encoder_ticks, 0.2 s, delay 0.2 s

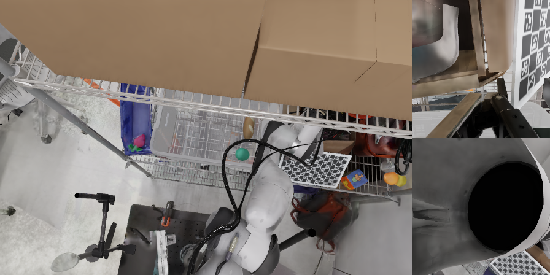R joints -28 58 3 -61 -7 115 -115, 669 -349 140, -10 -3 -99, -99 -4 10, 41. Camera 324 -40 1328, 28 5 -96, 17 -99 0
1728,2706,2082,1349,1969,3355,738,41

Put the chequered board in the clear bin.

1726,2587,2055,1165,1919,3449,763,28
